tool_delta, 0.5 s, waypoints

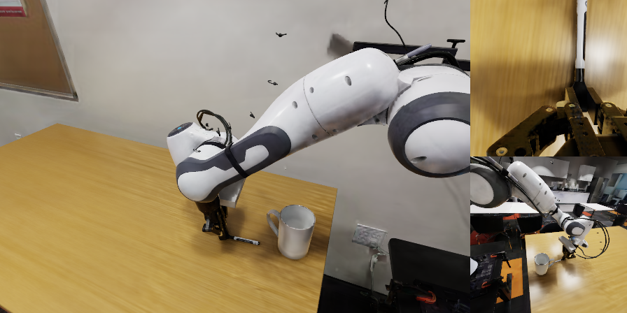R -43 596 533, 27 96 -6, -27 1 -96, 17. Camera 610, -1 53 85, 100 1 0

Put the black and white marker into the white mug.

R577499331499447492483
